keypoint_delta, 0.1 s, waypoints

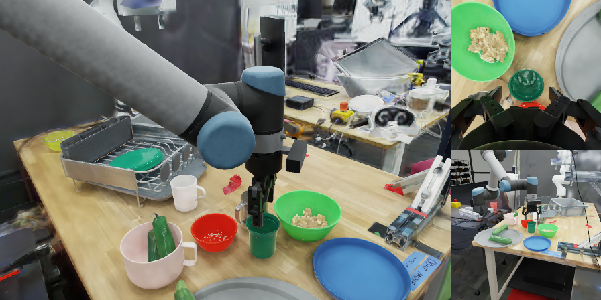R 61 408 550, 0 100 1, -36 0 -93, 85. Camera 521, -2 42 90, 100 5 0

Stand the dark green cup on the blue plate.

R498512500503500504499500495
